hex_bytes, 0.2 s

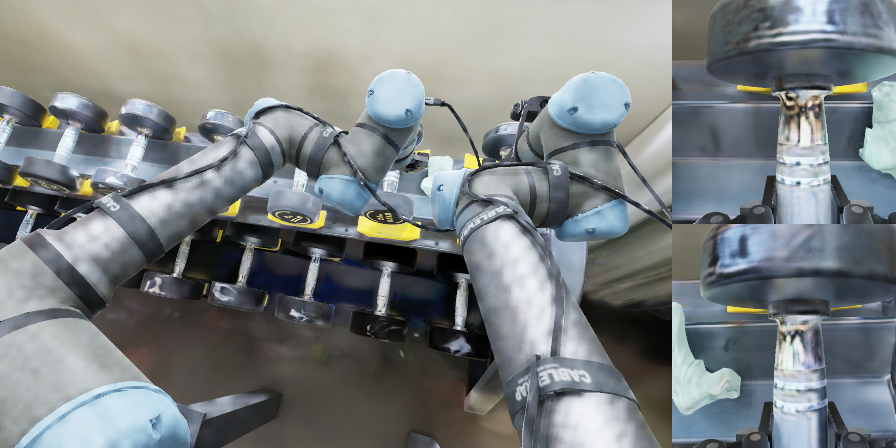R 264 664 336, 4 98 19, 98 0 -22, 34. L 37 661 384, 3 97 24, 98 1 -18, 33. Camera 786, -12 92 37, 99 13 0

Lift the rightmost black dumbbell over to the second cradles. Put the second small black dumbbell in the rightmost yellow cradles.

83671668E80A8017E2FE986F6B35F67F9806820FFF
